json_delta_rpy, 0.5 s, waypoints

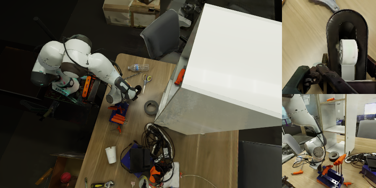R 517 119 35, 36 52 -77, 83 -56 0, 57. Camera 681 -255 1271, -8 29 -95, 96 27 0

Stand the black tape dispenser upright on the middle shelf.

{"arm": {"position": {"x": 52.4, "y": -38.8, "z": 188.9}, "rotation": {"roll": -2.3, "pitch": 5.2, "yaw": -19.4}, "grip": 0.21}}
